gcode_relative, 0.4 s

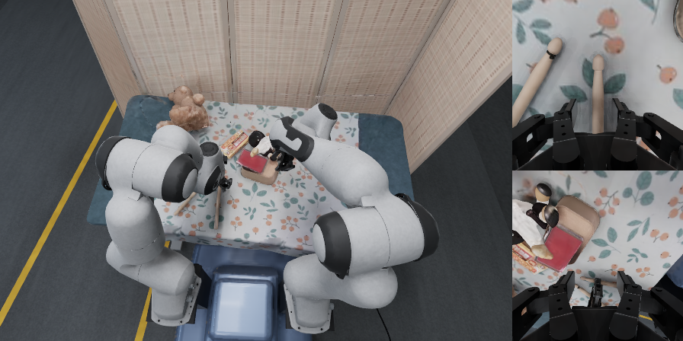R 422 -110 232, 0 39 -92, -97 -22 -9, 50. L 389 136 30, 1 1 -100, 1 -100 0, 41. Camera -153 -41 1196, 48 1 -88, 4 -100 1

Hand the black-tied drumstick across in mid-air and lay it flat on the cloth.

T1 G91 G1 X7.8 Y0.6 Z-0.2 A-0.5 B-7.5 C13.1 S50.0
T2 G91 G1 X-18.8 Y38.4 Z29.7 A-0.2 B-0.1 C-9.8 S42.0
